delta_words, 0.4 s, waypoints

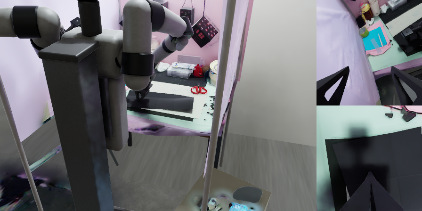R -101 704 1231, -32 94 13, 35 -1 94, 0. L -367 405 1169, 21 63 75, 74 40 -54, 89. Camera 720, 0 52 86, 100 0 0

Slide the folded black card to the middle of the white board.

R right 6 down 3 away 8 tipaway 0
